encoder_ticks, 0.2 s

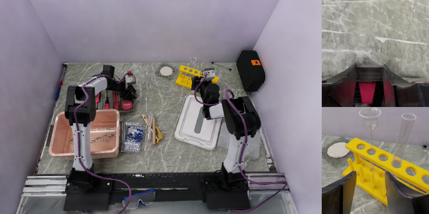R joints 10 115 49 65 0 0, 519 -213 136, 98 18 -1, 18 -98 0, 44. L joints -6 134 96 -28 57 63, 483 127 39, 13 -86 -48, -99 -14 -2, 40. Camera -166 9 965, 52 -3 -86, -2 -100 2
2161,3357,2600,2792,2044,2047,44,1979,3572,3140,1733,2701,2766,40

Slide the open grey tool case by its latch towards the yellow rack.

2161,3357,2600,2792,2044,2047,45,1970,3577,3145,1713,2723,2776,0
